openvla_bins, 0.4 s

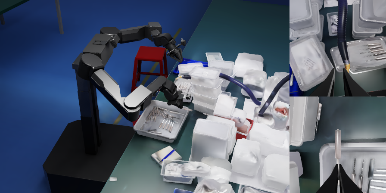R 214 63 1979, 47 66 58, -37 75 -55, 2. L 233 -233 2151, 59 79 17, -46 50 -73, 15. Base. Camera 1248, 0 -83 -56

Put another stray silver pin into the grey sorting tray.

90 127 131 111 117 128 0 128 128 128 128 128 128 38 128 128 128
